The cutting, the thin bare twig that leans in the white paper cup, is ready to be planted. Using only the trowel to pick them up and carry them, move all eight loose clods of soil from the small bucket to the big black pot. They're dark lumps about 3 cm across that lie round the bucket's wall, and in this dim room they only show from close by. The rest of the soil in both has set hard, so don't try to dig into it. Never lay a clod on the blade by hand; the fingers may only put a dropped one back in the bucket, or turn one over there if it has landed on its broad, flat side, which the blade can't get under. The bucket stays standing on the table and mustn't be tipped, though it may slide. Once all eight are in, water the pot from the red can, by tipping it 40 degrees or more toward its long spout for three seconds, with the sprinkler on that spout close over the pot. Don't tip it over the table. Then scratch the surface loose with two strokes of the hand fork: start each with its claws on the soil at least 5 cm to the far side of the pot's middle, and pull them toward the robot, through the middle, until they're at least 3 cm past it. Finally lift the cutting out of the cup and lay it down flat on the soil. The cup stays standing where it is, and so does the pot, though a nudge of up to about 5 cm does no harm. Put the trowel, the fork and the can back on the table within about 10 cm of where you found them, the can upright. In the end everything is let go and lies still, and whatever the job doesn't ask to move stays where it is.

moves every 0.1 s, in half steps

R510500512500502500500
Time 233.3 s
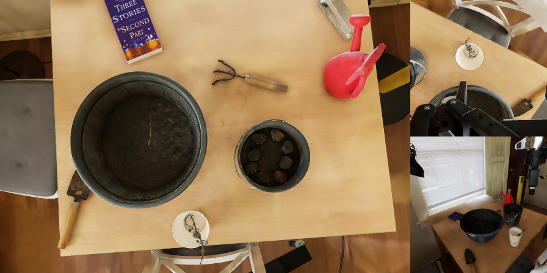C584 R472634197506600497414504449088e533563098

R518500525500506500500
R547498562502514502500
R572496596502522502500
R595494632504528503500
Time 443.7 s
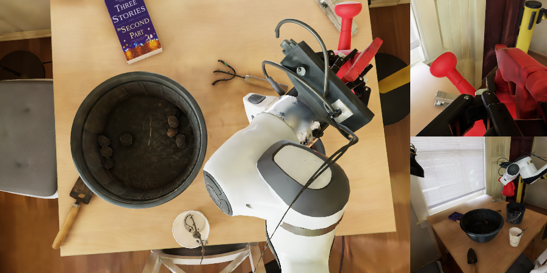C584 R563648298571536561566498425032e524574153

R627508594504516501490
R610518588504514501490
R584544575504510503490
R563564566502508502490
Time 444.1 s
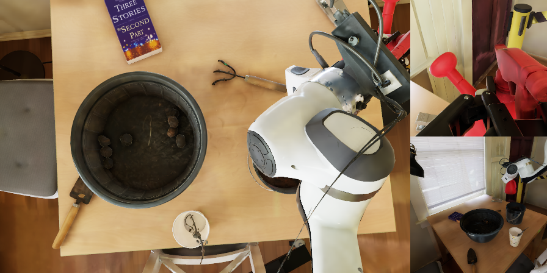C584 R580652305575536556560498420032e527581163

R538596554
R521620546
R508640540506502501490
R503650535508500499490
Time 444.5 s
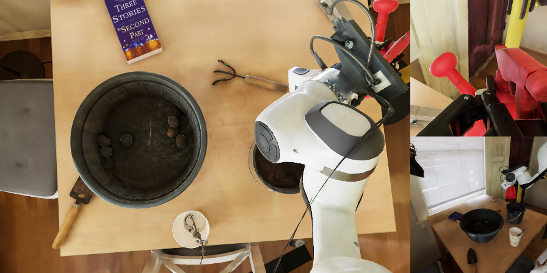C584 R583671307576538553559497419032e528589171

R503632535508500499490
R503612533508500499490
R503582535508500499490
R503562535509500497490
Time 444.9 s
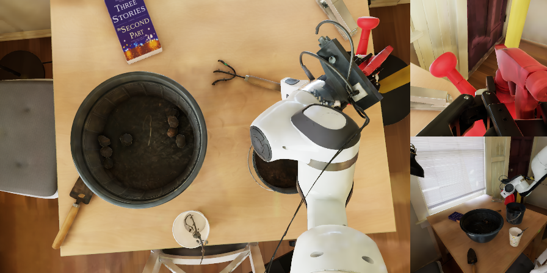C584 R584690307576539553558497419032e527597178

R501540533509498497490
R501528531509498497490
R502518527509500497490
R502514527509500497490
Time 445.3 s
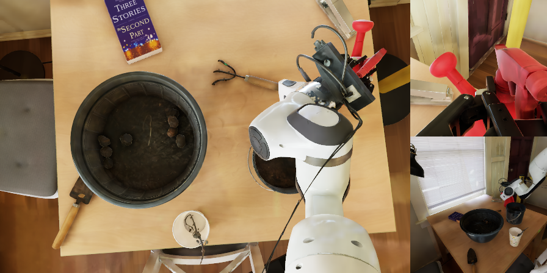C584 R584696308575539553558498419032e527601181

R502508525509500497490
R503504523509500497490
R501504520507500497490
R501504518506500499490
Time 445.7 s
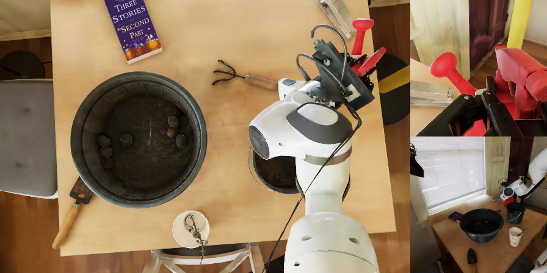C584 R584696309575538554558498419032e527602181

R501504518506500499490
R502504516506500499490
R500504516504500499525
R500504512504500499525
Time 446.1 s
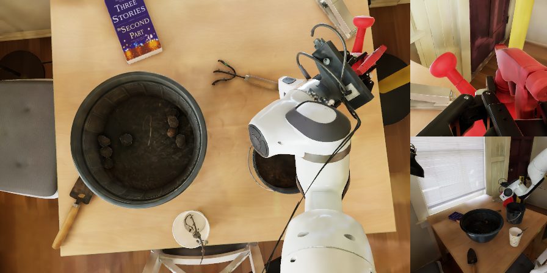C584 R584696311576536554558499419036e526604182

R499504508502500500525
R498508500500500500517
R499518492498500502507
R500520488
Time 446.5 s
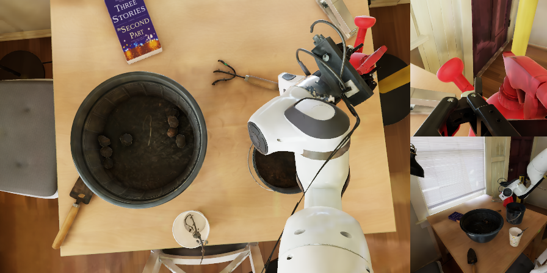C584 R584695312576535555559500419057e526605183

R502516490
R501508492
R501502492
R501500494
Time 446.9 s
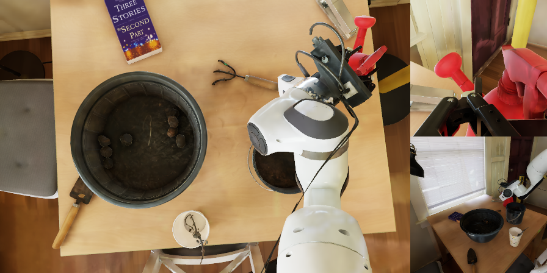C584 R584697312576535555559500419057e526605183

R501500494
R499500494
R499500494
R499498494
R499498496
R499496496
R499496496
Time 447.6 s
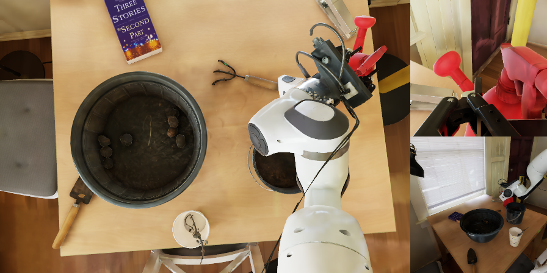C584 R584697312576536555559500419057e526605183

R499496496
R498496498
hold
hold
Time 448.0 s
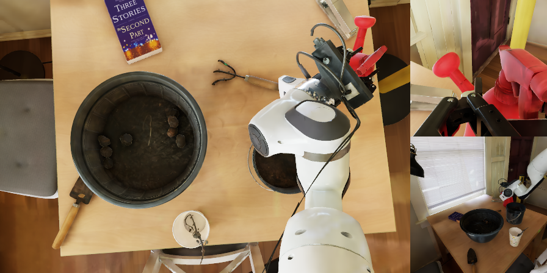C584 R584696311576536555559500419057e526604183

hold
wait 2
R489496494
R480492487
R452482470499502506500
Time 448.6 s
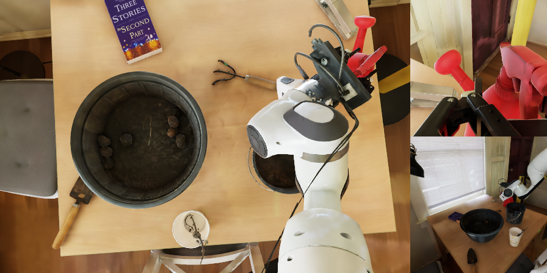C584 R582696311575537555559500419057e526603182

R428470457498504510500
R402468451498512528500
R389470447497518544500
R389484461494526566495
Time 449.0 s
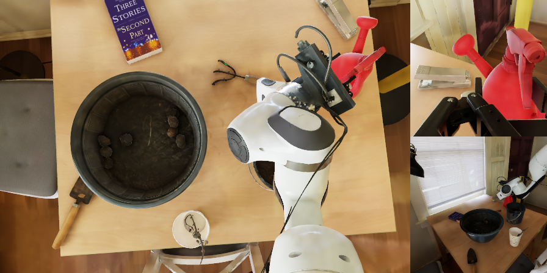C584 R567693306571548552554510417056e524596177

R392498477490528581495
R398512495488532593494
R406522508487532599500
R408526520483538601500
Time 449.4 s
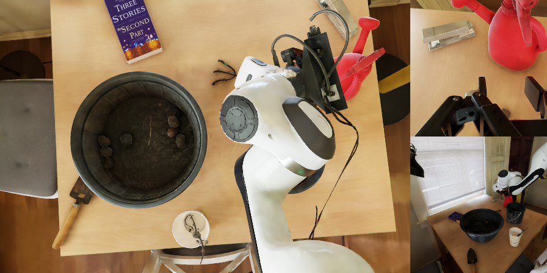C584 R550693303548579538530526408049e529591174

R405530528481540600500
R402536532473546595500
R398544535467548594500
R401548538465544586500
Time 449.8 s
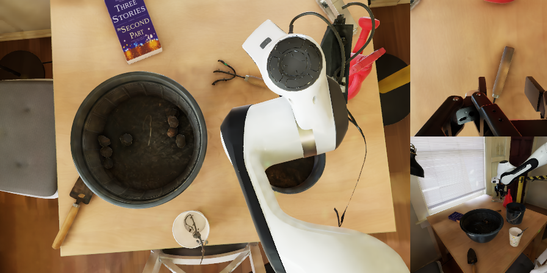C584 R535694304512597521494521402049e536596176

R409548541468538580500
R429550540474530565500
R446552536480524554500
R465554529486516538500
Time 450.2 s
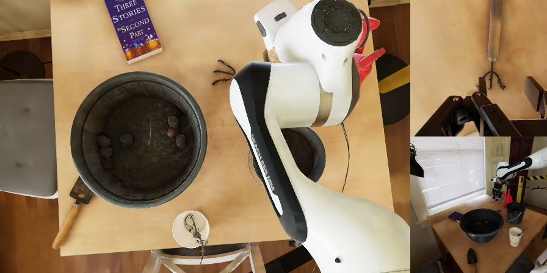C584 R525698307486599510476506403049e540607183

R477552521490510527500
R486542514493506517500
R489530508494504513500
R491520507495502509500
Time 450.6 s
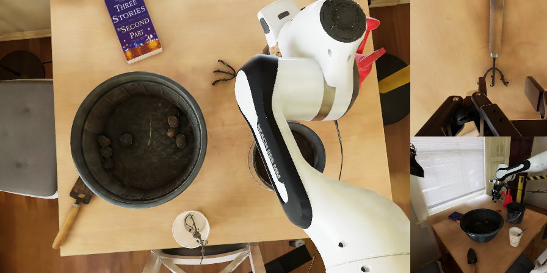C584 R523702309481598509473503404049e541613185

R493514505495502509500
R495514503495502509500
R496516501495502509500
R497516506495502507500
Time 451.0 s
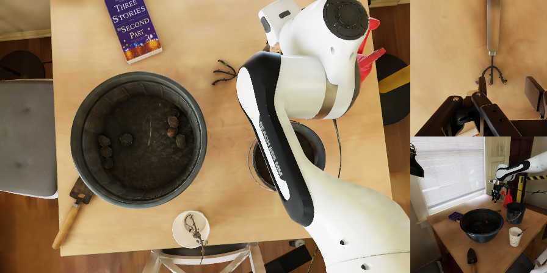C584 R523703308478597507472500404049e541614186

R499510508
R499502508
R499496506
R499494504
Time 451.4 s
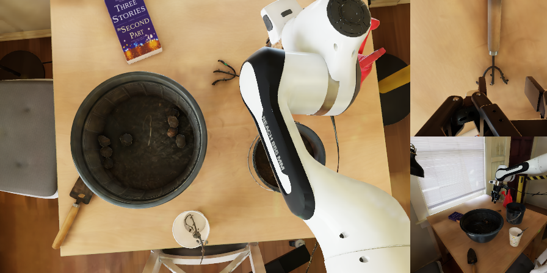C584 R522704309476597506471499404049e541617187

R500494500
R502498498
R505502497
R505502495
R505502495
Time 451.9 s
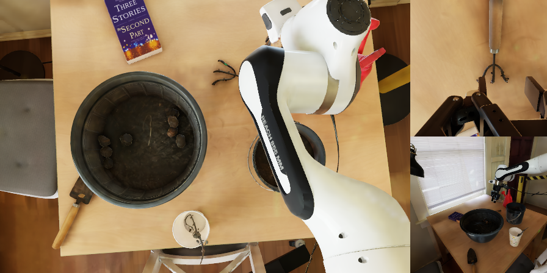C584 R522703310476597506472499404049e541617187

R503502496
R503502496
R501502496
R499500496
R499500496
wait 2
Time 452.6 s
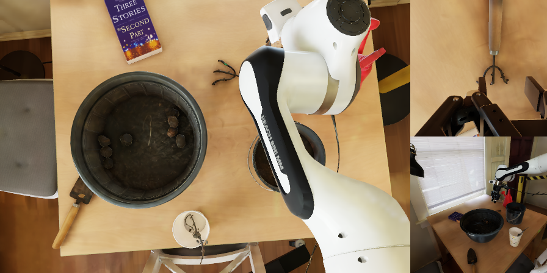C584 R522704309476597506472499404049e541617187

hold
hold
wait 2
R508506499
R514518498502498498500
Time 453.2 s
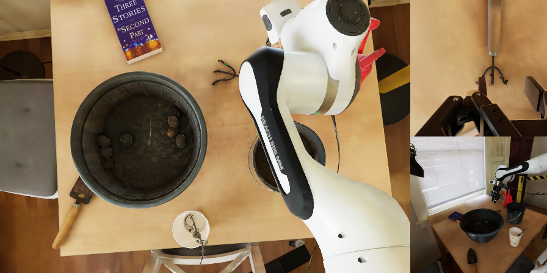C584 R523704309477597506472499404049e541617187

R533548495502496500500
R547574495502494500500
R553592498502494500500
R548602503504494503500
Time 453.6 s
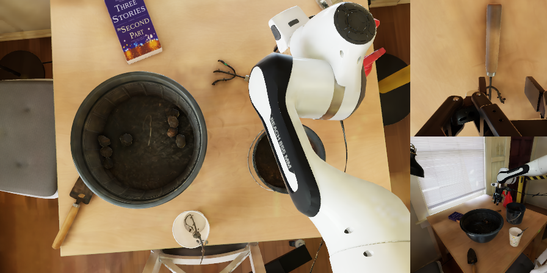C584 R529713306478597504475498403049e543619187

R533602509506494503500
R518596515506496503500
R507590517506498501500
R503584521
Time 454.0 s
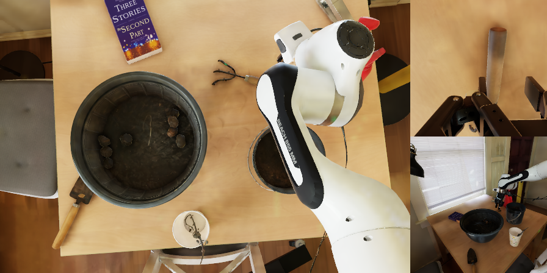C584 R532726304476597503477497403049e545625188

R503568523506500499500
R504556525506500499500
R504544527507500497500
R506536529507500497500
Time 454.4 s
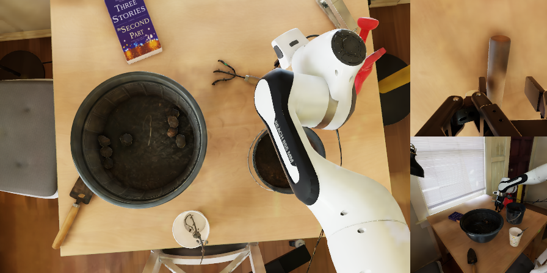C584 R532733304475597503477497403049e546629189

R508528528507500497500
R508522528507500497500
R508518528507500497500
R506514527507500497500
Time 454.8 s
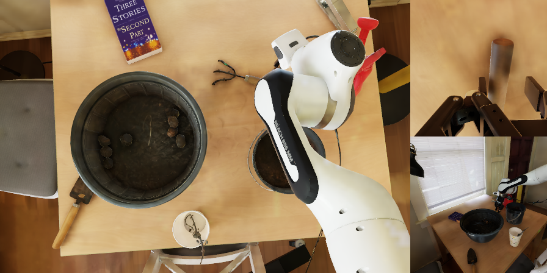C584 R532734304475597503477497403049e545631189

R506514525505500497500
R504514525505500497500
R505512523505500497460
R503506521504502499460
